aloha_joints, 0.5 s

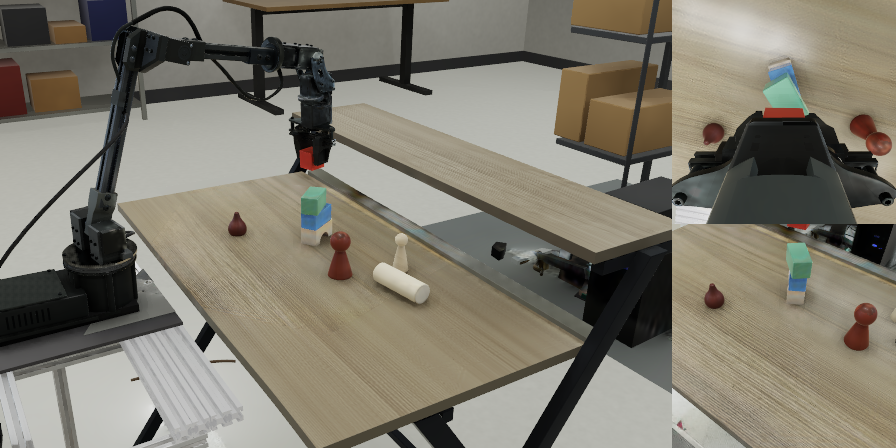R joints 12 16 -8 -1 80 -7, 366 63 151, 3 1 -100, 27 -96 0, 29. Camera -170 -907 498, 47 79 -39, 86 -51 1
[0.201, 0.282, -0.138, -0.018, 1.394, -0.119, 0.56]

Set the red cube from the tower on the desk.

[0.194, 0.285, -0.123, -0.018, 1.397, -0.111, 0.00]
